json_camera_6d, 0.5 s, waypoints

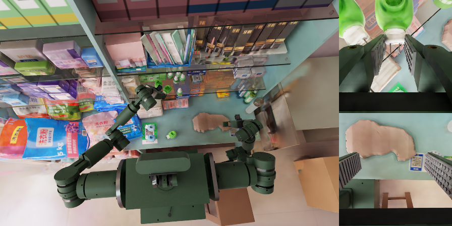R 405 65 1172, -2 3 100, 100 -10 2, 85. L -45 -129 1218, 30 -3 95, 78 58 -23, 26. Camera 1397, -2 -34 -94
{"right": {"position": [0.405, 0.065, 1.172], "rotation": [-0.096, -0.995, 0.027, 0.995, -0.095, 0.019], "gripper": 0.085}, "left": {"position": [-0.045, -0.129, 1.218], "rotation": [0.547, -0.813, -0.201, 0.781, 0.581, -0.228], "gripper": 0.026}}

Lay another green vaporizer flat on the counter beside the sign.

{"right": {"position": [0.405, 0.065, 1.172], "rotation": [-0.096, -0.995, 0.027, 0.995, -0.095, 0.019], "gripper": 0.085}, "left": {"position": [-0.045, -0.122, 1.194], "rotation": [0.537, -0.820, -0.197, 0.790, 0.571, -0.224], "gripper": 0.019}}
